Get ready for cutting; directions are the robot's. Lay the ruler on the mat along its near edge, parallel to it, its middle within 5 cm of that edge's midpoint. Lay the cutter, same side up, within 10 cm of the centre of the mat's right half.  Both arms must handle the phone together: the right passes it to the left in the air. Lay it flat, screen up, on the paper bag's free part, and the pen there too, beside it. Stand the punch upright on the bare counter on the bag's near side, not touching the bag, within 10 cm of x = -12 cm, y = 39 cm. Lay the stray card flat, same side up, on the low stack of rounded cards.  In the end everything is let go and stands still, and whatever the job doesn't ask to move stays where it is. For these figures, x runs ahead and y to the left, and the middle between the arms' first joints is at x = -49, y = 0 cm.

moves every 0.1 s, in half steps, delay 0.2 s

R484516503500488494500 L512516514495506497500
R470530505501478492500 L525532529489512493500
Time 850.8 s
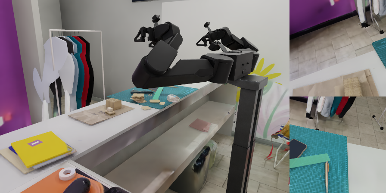C516 R597514643430538561555473579099e693524642 L497510530429534562570530565099e509525435

R460554518495472485500 L543560553480524488500
R454558523496466483500 L560584573473534487500
R451564532494466481493 L569602581467538483500e462476567
R449564533494466481493 L573604582464538483500e461470578
R448570534492466478493 L572594578466536487500
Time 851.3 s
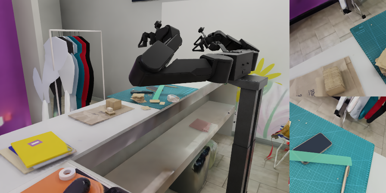C516 R585524640420545538524465591098e694527642 L504522539443548566582530549099e504524442

R442568531493464480500 L574592581470540486500
R435566529494464481500 L573600580467538483500
R437568530495464478500 L569608575463534479500e468490614
R435566532496464480494 L566600580465536480500e475488619
R432566534494466481494 L556594575466532485500
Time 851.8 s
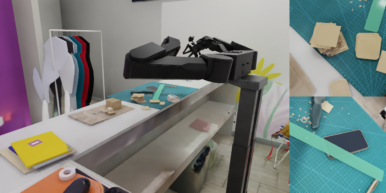C516 R572541643421561506480465592089e685528647 L523545559473572564596527510099e494521465

R435570535496466480494 L558590580469530482500
R435568535496466480500 L562604579465532480500
R432568534496466480500 L554594570469526482500e501520615
R431570533497466479500 L542578564474520485500e508512601
R431570533497466479494 L525558545481514493500
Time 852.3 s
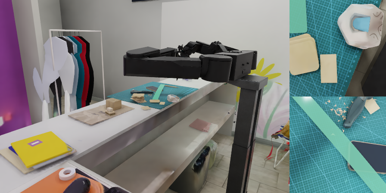C516 R557557645438574476440473575081e660530655 L539567577503590544596511473099e490523494

R432568534499466480494 L518542537486508493500
R431566536499468480495 L511530517490504495500
R429566531496470480500 L505518506495500497500
R427564528496472480500 L503512500e504486505
R445548534502458475500e288378378 L502512499e504484505
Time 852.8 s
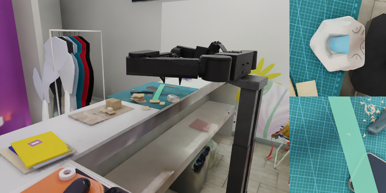C516 R541575647465583457412486545074e625531653 L545577586512594533592502462099e491525509

R450528537505458478495e290414369 L496508498
R463528534511452472495e298466362 L498496504
R483504523509466477500e363492398
R494490524511488485500e436498447
R501486526509502498500
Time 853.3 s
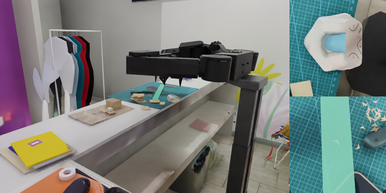C516 R530588649482583447403495526069e594519638 L545579586513594531592500462099e492524509

R507486523503506503500
R506490519
R502490512
R501490510
R502492509
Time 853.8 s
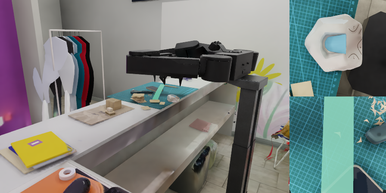C516 R529588650492587451402501519069e585520631 L545578586513594532592500461099e492524509

R504494507
R503498503
hold
R499502496
R499502496
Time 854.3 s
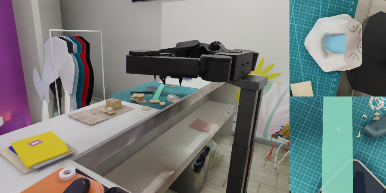C516 R530587652490587451402500520069e586519631 L545578586513594531592500461099e492523509

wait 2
R496518483506498498500 L505522515500498500500
R494534468512498498500 L506544529500494500500
R489550441512496498491 L513568539499494498500
R494562434513496497491 L517584538497492497500
R498564439505496496494 L511576525496494498500
R498552452499496498500e502534509 L508556512
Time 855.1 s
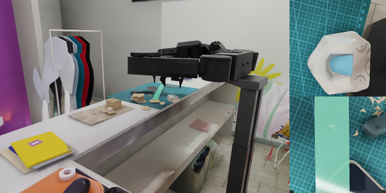C516 R528593648491594466402499522062e589520634 L547585593511593534594501466099e493526516

R498538476e495512497 L500542506
R506532500505498496500 L501544502
R504526502 L506548498
R502524499 L505548496
R503524497 L503540495
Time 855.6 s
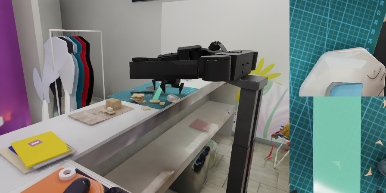C516 R527602641493594466402499520059e591526637 L547596596510594533595501468099e494533522

R504524499 L503534495
R502520499e487494488 L503526497
R502518499e485492486 L505522496
R505510506506498495500 L505520496
R500502506 L505518496
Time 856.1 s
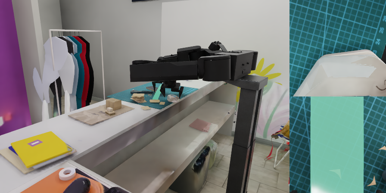C516 R528606639492593464402500521059e590527636 L547603596510594533595501468099e495537523

R498502504 L505516496
R495502504 L505512496
R497502503 L505512496
L505512496
L505508496
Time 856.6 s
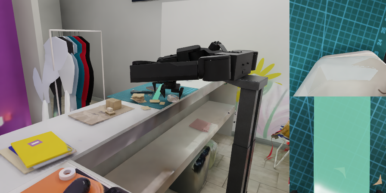C516 R528607640494594465402501520059e589526635 L547604596510594533595501468099e495538523

hold
hold
hold
R499500498500500500460 L500500500500498500460
R500500500500500500460 L500500500500498500460
R500500500500500500460 L502500499500500500460
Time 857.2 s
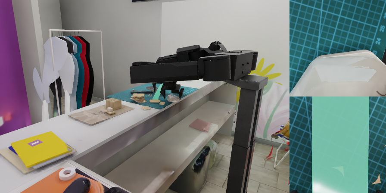C516 R528607640494594466402501520058e589526635 L548605596511594532595500467099e495539523

R501500502500500500463 L502500499500500500460
R500500500500500500463 L502500499500500500460
R501500502500500500463 L502500499500500500460
R500488500 L500474500
R501476502 L499450498
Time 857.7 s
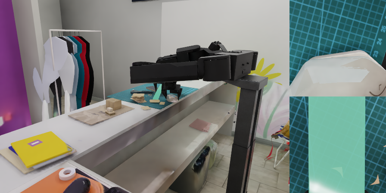C516 R528607640494594466402501520038e589526635 L548605596511594533595500468079e495538522

R498466501 L478426477502496499490
R498458501 L452404459506492500490
R500462500 L419430430507484502490
R500464494e501464492 L409464412505482503490
R503466492e503462495 L413488398501482502490
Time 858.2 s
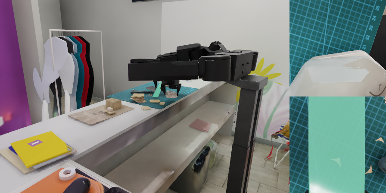C516 R527602641494594467402501520038e589523635 L543595590510594531596499472079e492534514

R511466501 L413488401501482502490
R529476478498506501490 L411488402501480502490
R548486464497514500490 L407486403503480503490
R586488453491522502490e610460558 L407486403503480503490
R609500443497528500490e622446551 L404488403503478503490e536494364
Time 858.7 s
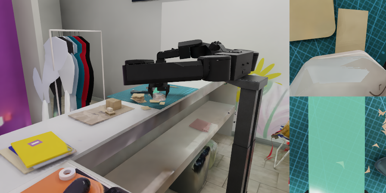C516 R528596638493595470403500523038e591517635 L523594568506595532599498486079e489531483

R642502426501522492490 L403488404503478503490e544494373
R643504399490526495490 L397488407504476502490
R636526400492522494490e633518544 L396494402501474502490
R622534406492520497490e623550545 L396494402501472502490
R580544424486508499490 L397494404503474503490
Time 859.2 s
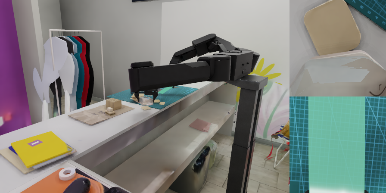C516 R550594627480594474415497553038e620509648 L501593541501594533600499500079e499528450

R544546447490494498490 L397496404503474503490
R509534474497494500490e505548512 L412518422503476503490
R507526484e509550511 L431540441501480502490
R502518487 L468552462499490498490
R506510500 L482546476497494500490
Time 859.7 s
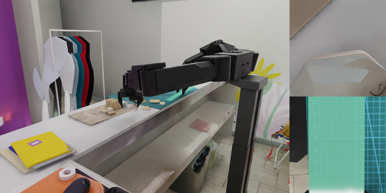C516 R563604616480594471419500558038e634518654 L480595521494593535599500517079e509527434

R503504503 L492528491
R504508502 L492520494
R504506502e512520505 L495514497
R503504503e514520504 L496510498
L496506498
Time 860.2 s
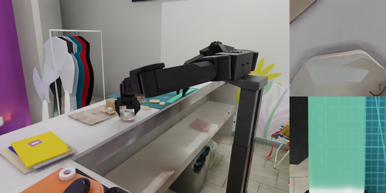C516 R564606615480593471418500557038e634522654 L478604517493594534598500519079e508528435

R502500506 L494506500
R502498506 L494504500
R502500506 L494502500
R503500503 L494498500
L493498498
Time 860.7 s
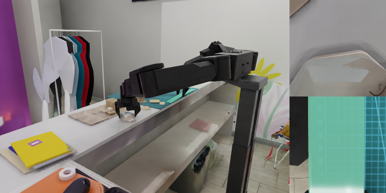C516 R564606615479593470418500558038e635524655 L478605517494594534598500519079e508529435

L493498498
L493498498
L497498500
hold
hold
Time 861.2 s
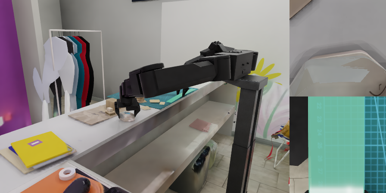C516 R564606615479593470419500558038e635524655 L477605517493594534598500520079e508529435

R500500500500500500518 L497498500500500500522
R502500499500500500518 L497498500500500500522
R502498499500500500516 L497498500500500500520
L500496500
R499474498 L501474502
R497450500 L501450502
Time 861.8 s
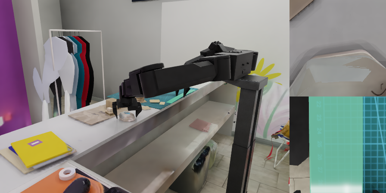C516 R564606616479593470419500558053e635524655 L477605517493594533598500520099e508529435

R467428510501510502500 L504422517
R439418521504522502500 L508406528507500505500
R405442534506534500505 L519426534504518505500
R379462540506542498505 L524446537500536506500
R373474545506544495506 L521466540494542505500
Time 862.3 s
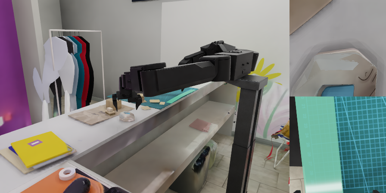C516 R558595619478594473427503568054e634518653 L478594518494595531598500519099e509527435

R371470549507546496500e410496474 L517468551495548507500
R370466554506548498505e410500469 L513472552495546507496
R369468546504548499500 L513478552494544508500
R386484539505544496500 L517482557494546508500
R397484533502538496500 L519482560495548507500
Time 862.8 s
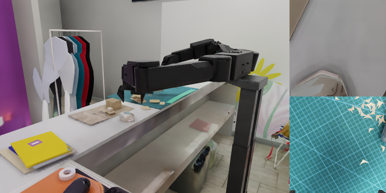C516 R528588630474596488461501592062e614516648 L485588528504597526598502478097e503526443

R421486528502528499500 L518482558495548507500
R439490524503522500500 L517484557494546508500
R472496511502512499500 L518486558494546508495
R486498502 L520486557494546508495
R495500494 L518488555491546508500
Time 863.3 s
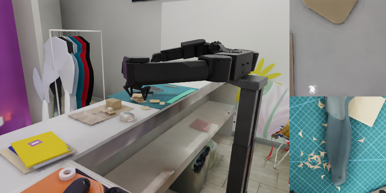C516 R510585638475597497486499599063e597516639 L492586541510598516578503437094e495525460

R495500494 L520488554491546508500e487466593
R495500494 L519490553494540505500e492464586
R495500494 L514488544494536508500
R496500493 L504494523497520505500
R498500494 L498496510
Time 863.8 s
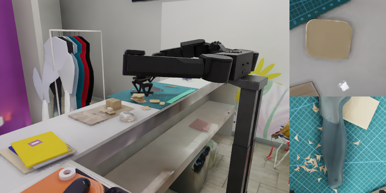C516 R509585638474597498488499599063e597516639 L499584554509599505546500411090e491520480

L493496501
L493496498
L494496500
L496496498
L496496498
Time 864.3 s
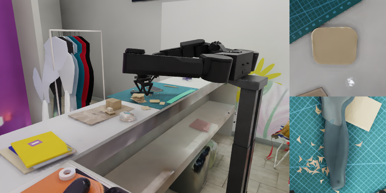C516 R508585637474597497488499599063e596516638 L500584556508600504540500408090e491519486

L496496498
L497496500
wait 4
R487522498 L501526502
R476546497 L504554505500504500500
R469576495499498498500 L515584505498506494500
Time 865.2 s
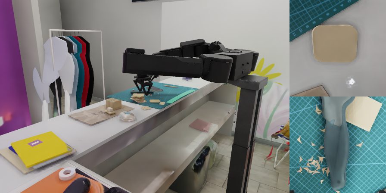C516 R508585637474597497488499599063e595517638 L499584556507600504540501408090e491520485

R470594499 L520606502496506493500
R482580513 L518586503498504494500
R494560518 L519562507499502493500
R501534520 L511540509
R503526516 L514532507
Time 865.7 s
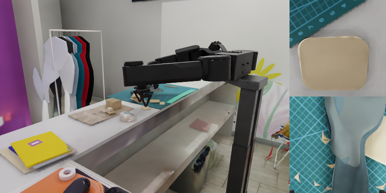C516 R501601634474596494486502599063e587527634 L498601556506600503538501408090e489533486

R502522509 L512526505
R502522506 L514520504e501506510
R504516507 L512518505e501500510
R503514510 L510516499
R503512510 L510510502
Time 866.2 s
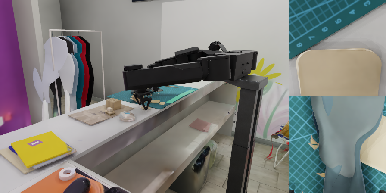C516 R501605635474596495487502599063e586529633 L499607557508600504539501408090e489537487

R503512510 L511508504
R504510507 L511508504
R504508507 L511508504
R504508507 L508506503
R504508507 L506504500
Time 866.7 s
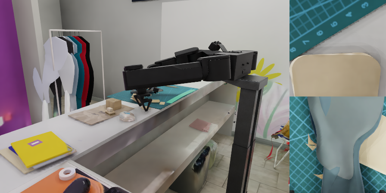C516 R501606635474596495487502599063e586530633 L499608557508600504538500408090e489537487

R504506505
R503504503
hold
hold
hold
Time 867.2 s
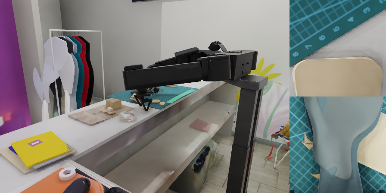C516 R501606636474597496487501599063e586530633 L499608557508600504538501407090e489537488

L502504499
R501500502500500500460 L500504500500500500460
R501500502500500500460 L500504500500500500460
R501500502500500500460 L500504500500500500460
R500500500500500500467 L500502500500500500460
R500500500500500500467 L500504500500500500460
R500500500500500500467 L502504499500500500460
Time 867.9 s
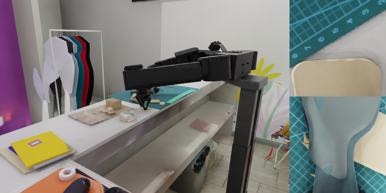C516 R501607636474597496487500599034e586530633 L500608557508600504537501407053e489537488

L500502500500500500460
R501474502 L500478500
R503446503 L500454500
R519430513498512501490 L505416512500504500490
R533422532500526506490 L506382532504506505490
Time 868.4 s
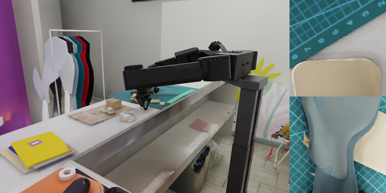C516 R502607636475597496487500599034e586530633 L500608557508600504538500408053e489537488

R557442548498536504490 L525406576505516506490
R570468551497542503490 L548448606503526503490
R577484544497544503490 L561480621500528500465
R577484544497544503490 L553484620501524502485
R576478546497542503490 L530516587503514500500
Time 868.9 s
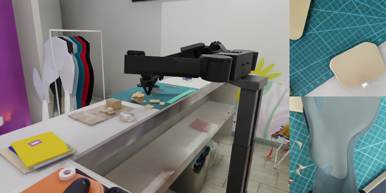C516 R515597649476597506520499598034e598522641 L508590572508600502526500403008e491523502

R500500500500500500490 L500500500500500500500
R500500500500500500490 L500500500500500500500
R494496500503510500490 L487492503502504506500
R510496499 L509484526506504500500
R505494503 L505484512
